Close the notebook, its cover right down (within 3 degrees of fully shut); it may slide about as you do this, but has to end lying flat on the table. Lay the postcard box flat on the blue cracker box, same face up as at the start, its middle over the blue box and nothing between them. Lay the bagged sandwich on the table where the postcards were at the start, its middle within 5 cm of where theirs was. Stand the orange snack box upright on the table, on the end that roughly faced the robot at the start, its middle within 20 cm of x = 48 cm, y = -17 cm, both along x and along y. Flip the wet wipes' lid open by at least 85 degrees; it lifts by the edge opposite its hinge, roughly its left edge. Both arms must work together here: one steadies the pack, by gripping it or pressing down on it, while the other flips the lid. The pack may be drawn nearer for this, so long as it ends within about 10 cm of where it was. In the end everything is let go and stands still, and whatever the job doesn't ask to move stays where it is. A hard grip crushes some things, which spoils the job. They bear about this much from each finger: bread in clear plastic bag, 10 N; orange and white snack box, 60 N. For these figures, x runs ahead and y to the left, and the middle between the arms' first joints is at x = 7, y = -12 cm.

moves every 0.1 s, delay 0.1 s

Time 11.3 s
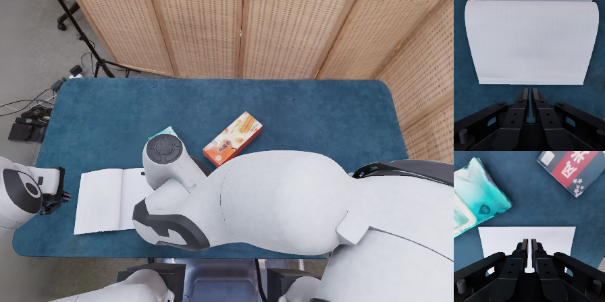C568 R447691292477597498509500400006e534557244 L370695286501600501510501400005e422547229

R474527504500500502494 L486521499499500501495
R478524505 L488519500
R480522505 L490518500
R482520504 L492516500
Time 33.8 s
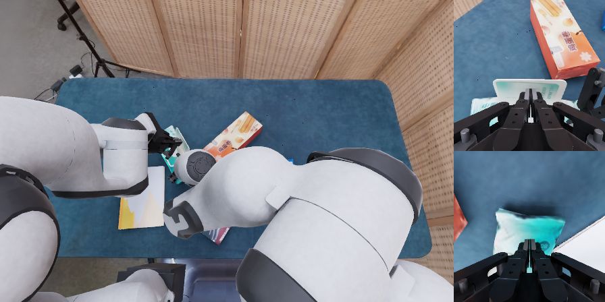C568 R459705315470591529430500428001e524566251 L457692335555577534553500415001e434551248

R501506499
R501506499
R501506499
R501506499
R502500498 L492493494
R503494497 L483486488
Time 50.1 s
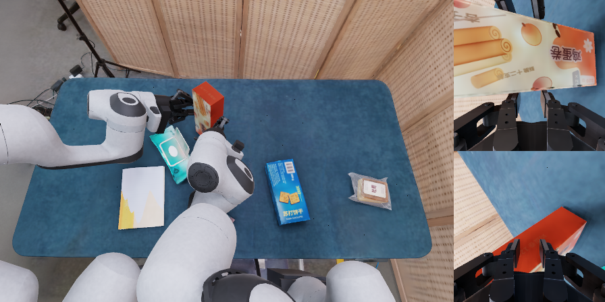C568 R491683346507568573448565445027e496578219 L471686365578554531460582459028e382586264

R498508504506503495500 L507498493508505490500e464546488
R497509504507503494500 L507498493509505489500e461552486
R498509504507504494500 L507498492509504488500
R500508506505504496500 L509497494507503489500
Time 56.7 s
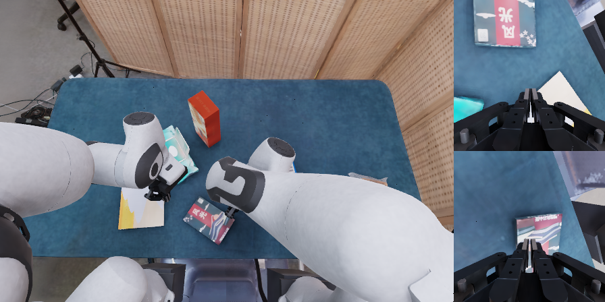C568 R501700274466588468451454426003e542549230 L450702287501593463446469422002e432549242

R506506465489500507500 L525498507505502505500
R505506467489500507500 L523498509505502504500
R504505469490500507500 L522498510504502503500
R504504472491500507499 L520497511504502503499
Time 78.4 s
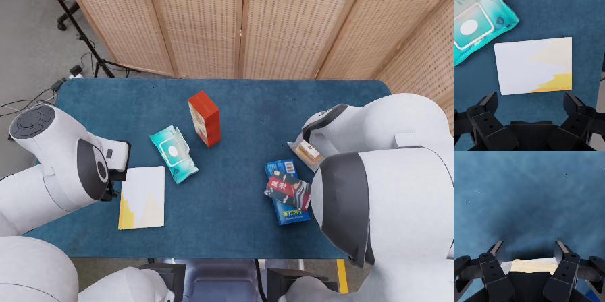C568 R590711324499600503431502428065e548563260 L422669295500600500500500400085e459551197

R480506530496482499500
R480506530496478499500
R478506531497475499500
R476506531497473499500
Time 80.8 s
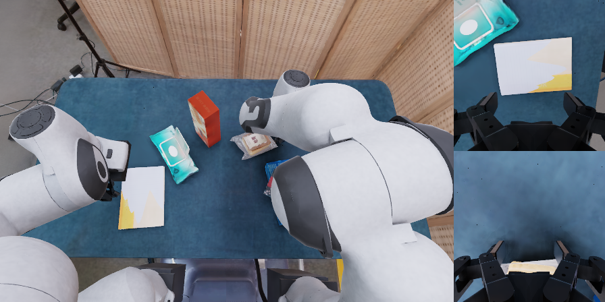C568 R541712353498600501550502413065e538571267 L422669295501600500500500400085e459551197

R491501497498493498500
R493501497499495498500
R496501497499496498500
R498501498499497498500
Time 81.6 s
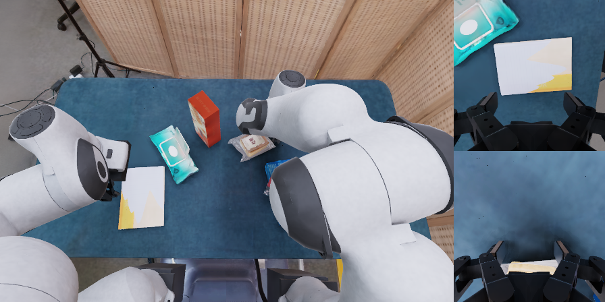C568 R539712352498600501555502417065e538571267 L422669295501600500500500400085e459551197

R499501498
hold
hold
hold
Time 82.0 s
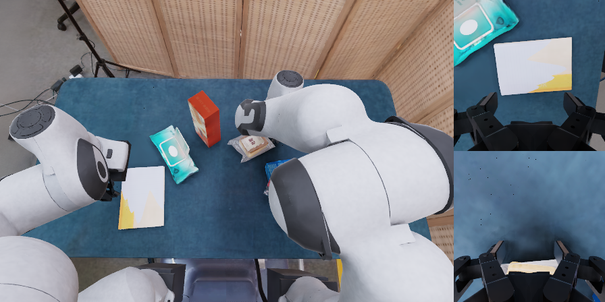C568 R538712352499600501557501418065e537571266 L422669295501600500500500400085e459551197

hold
hold
hold
hold
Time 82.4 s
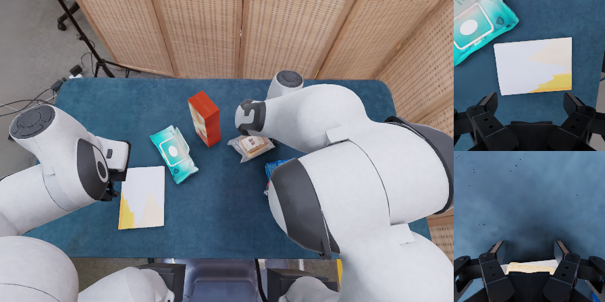C568 R538713352500600500556500417065e537571266 L422669295501600500500500400085e459551197

hold
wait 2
R491499498500495500500
R482499495500490500500
R471499490500485500500
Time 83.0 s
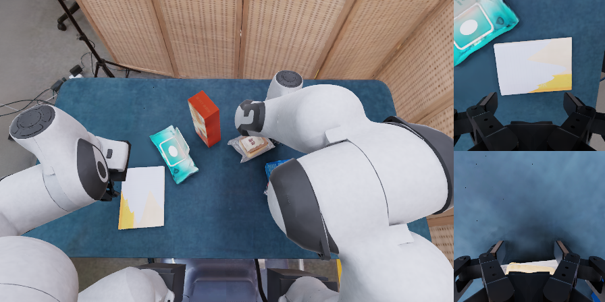C568 R538713352500600500557500418065e537571266 L422669295501600500500500400085e459551197

R464499485500481501500
R459499479500478501500
R458498474500477501500
R469496477501482502500
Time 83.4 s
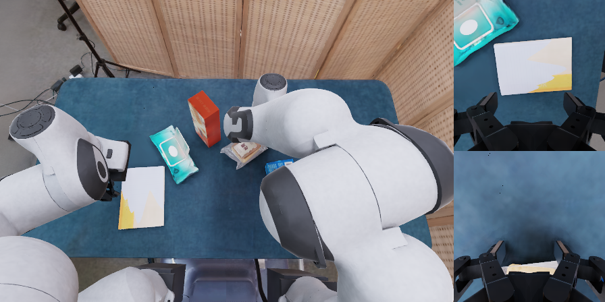C568 R528714348502600499570498429065e534571265 L422669295501600500500500400085e459551197

R471494474501483502500
R472493470502483503500
R472493468502483503500
R471493462503485503500
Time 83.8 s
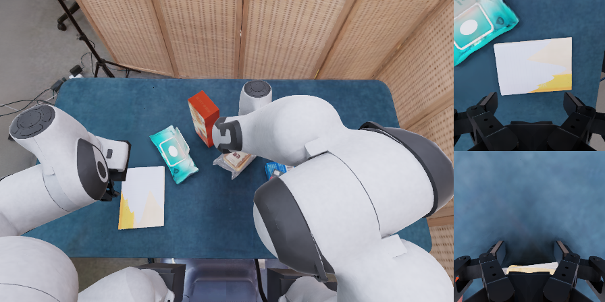C568 R518714342502600498580497441065e532570262 L422669295501600500500500400085e459551197

R471493458502487502500
R473493457502488502500
R474493455502490502500
R475493454503491503500
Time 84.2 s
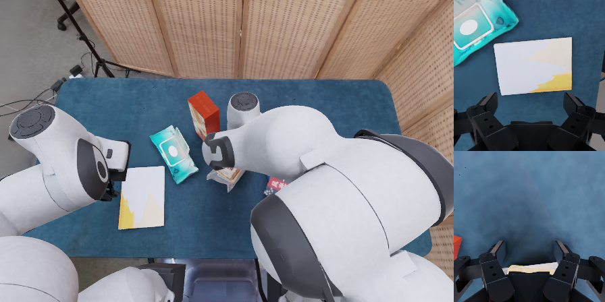C568 R510714332502600498587497451065e530567258 L422669295501600500500500400085e459551197

R477493455502492503500
R478492454503494502500
R478492452502495502500
R479493453502495502500
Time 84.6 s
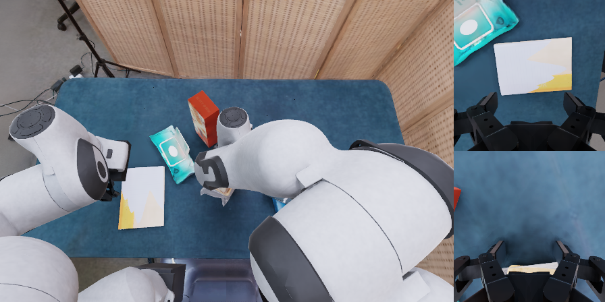C568 R503714320502600498590497457065e529564253 L422669295501600500500500400085e459551197

R479493452503496503500
R481493452502496503500
R483493455503496503500
R489492466502497502500
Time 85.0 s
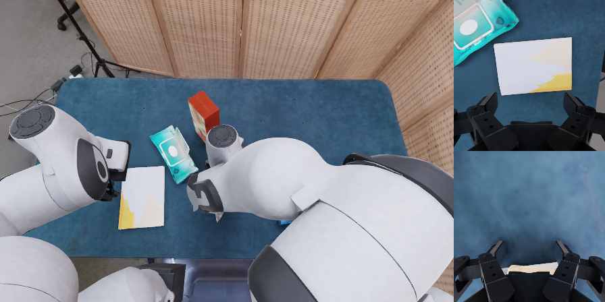C568 R496714308502600498592497461065e528561248 L422669295501600500500500400085e459551197

R491492471503498502500
R492492475502498502500
R493493477502499503500
R493493479503499503500
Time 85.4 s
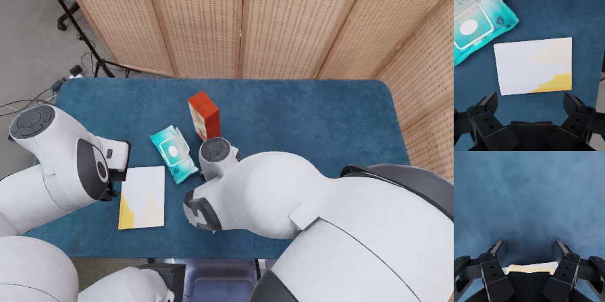C568 R493714299503600498593497463065e527560244 L422669295501600500500500400085e459551197

R494493482503499503500
R494493484503499503500
R495493486502499503500
R495493487502499503500
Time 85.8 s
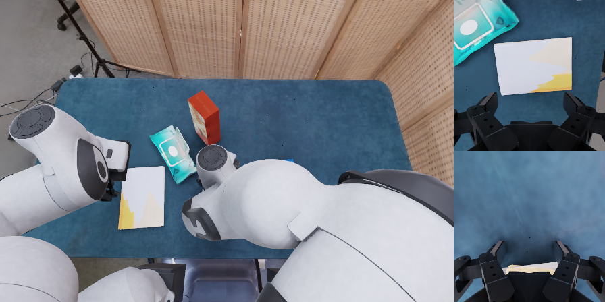C568 R492714295503600498593497463065e527559243 L422669295501600500500500400085e459551197

R495493487502499503500
R495493488503499503500
R496493490503499503500
R497493493503499503500
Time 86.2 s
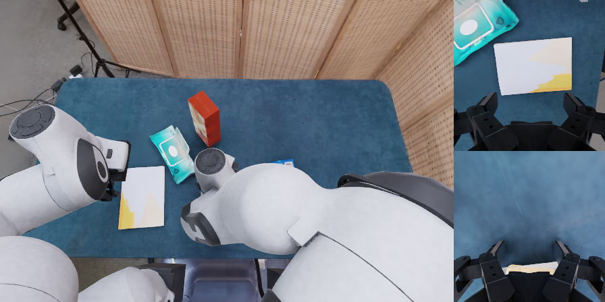C568 R491714293502600498593497464065e527559242 L422669295501600500500500400085e459551197

R499493495502500503500
R499493496502500503500
R499493496502500503500
R499494496
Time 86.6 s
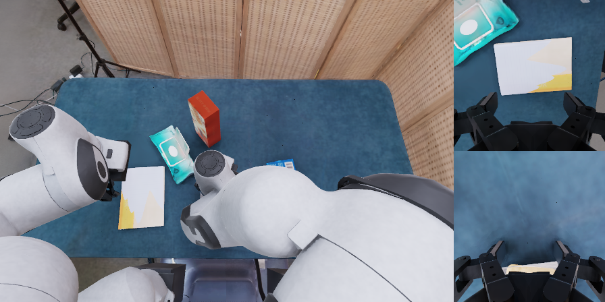C568 R490714292502600499593498464065e527558241 L422669295501600500500500400085e459551197

R500495497
R501497499
R502499501
R501501502
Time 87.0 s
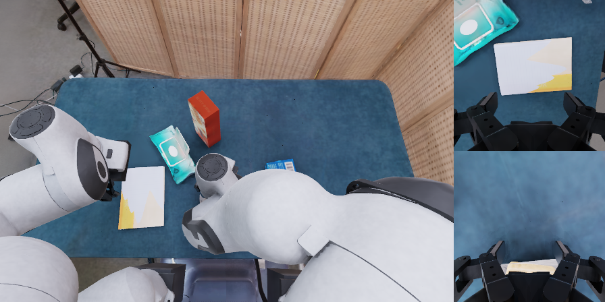C568 R490712291500600500593500464065e529557240 L422669295501600500500500400085e459551197

R500502502
R499502501
R499502501
R499502501
R499502501
R499502501
R499502501
R502499507
R504497513
R505482515
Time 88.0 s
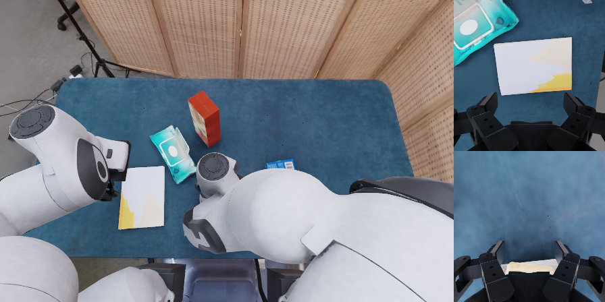C568 R490712291500600500593500464065e529557240 L422669295501600500500500400085e459551197

R505468515
R505463511
R507454503
R510449496
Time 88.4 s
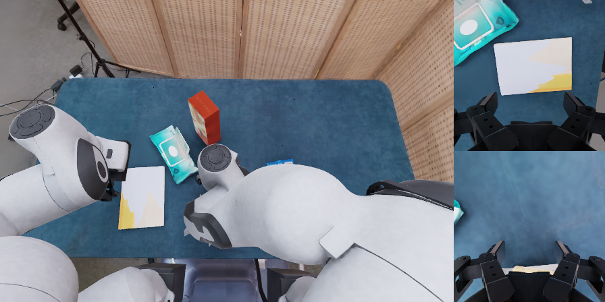C568 R491708295499600501593501464065e532555239 L422669295501600500500500400085e459551197

R510455493
R514456485499501498512
R517460480499501498512
R519464477499501498509
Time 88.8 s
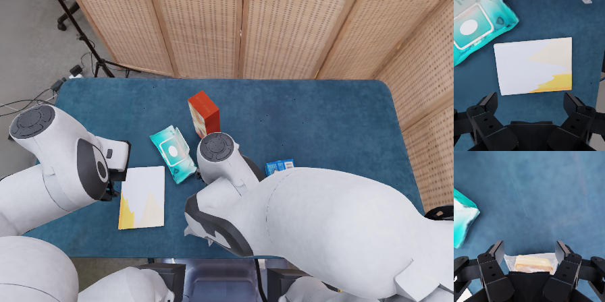C568 R492694296499600501594502465071e542550232 L422669295501600500500500400085e459551197

R517473480
R516477482499502499509
R515480484498502499509
R515482485498501498508 Le506502500
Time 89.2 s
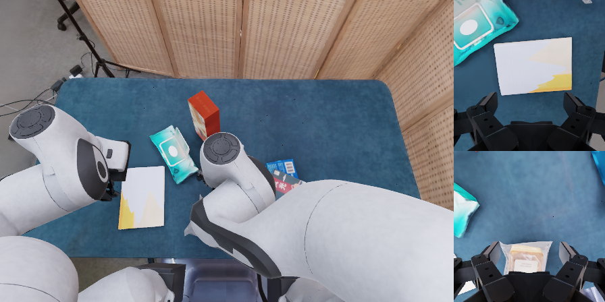C568 R494687293499600502594502466077e549547226 L422669295501600500500500400085e459551197

R514483487 Le506502501
R513484488
R513486489
R513487490
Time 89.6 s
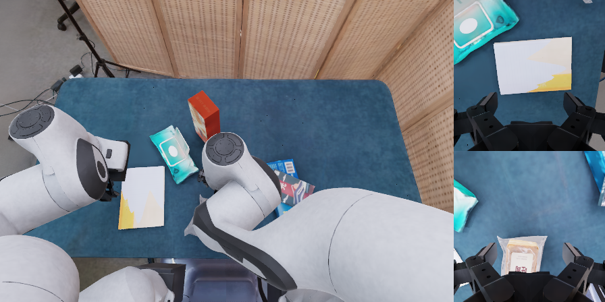C568 R496683290499600501594502466085e554546222 L421669295500600500501500400085e460551197

R513487490
R512488491
R511491492
R510493493
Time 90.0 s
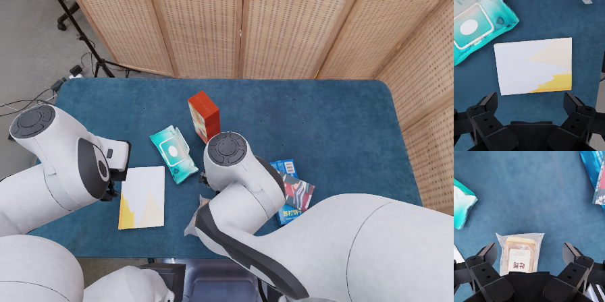C568 R496681289499600501594502466085e557545219 L422669295500600500500500400085e461551197

R510495493
R509496494
R509497494
R507497496
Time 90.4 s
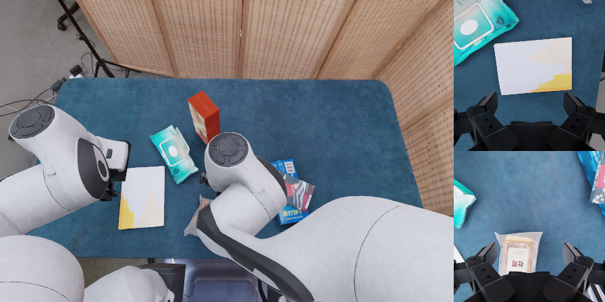C568 R497680288499600500594501466085e558545218 L422669295500600500500500400085e461551197

R505497497
R503498499
hold
hold
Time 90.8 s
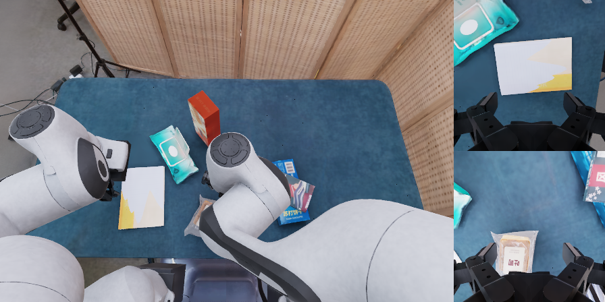C568 R499679288500600500594500465085e560545217 L422669295500600500500500400085e461551197

hold
hold
hold
hold
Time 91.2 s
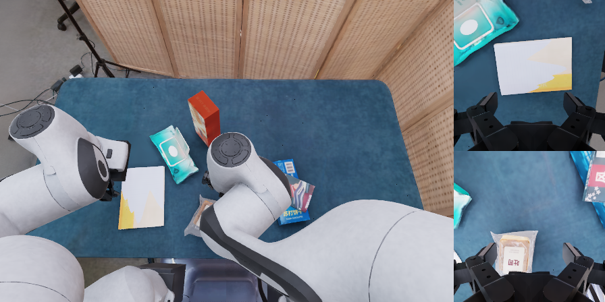C568 R499679287500600500593500465085e560545217 L422669295500600500500500400085e461551197

hold
hold
hold
hold
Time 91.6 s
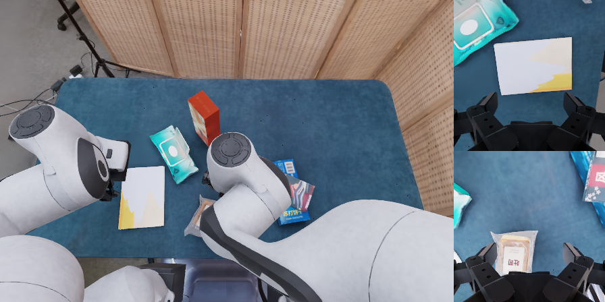C568 R499679287500600500593500465085e560545217 L422669295500600500500500400085e461551197

hold
hold
hold
hold
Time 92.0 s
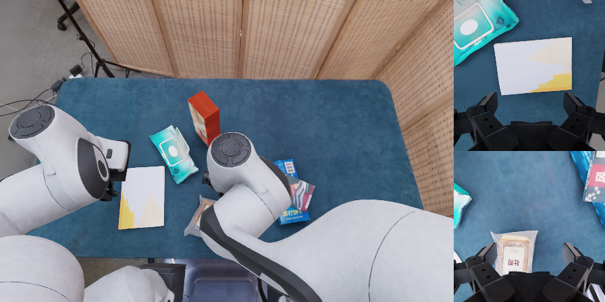C568 R499679287500600500593500465085e560545217 L422669295500600500500500400085e461551197

done
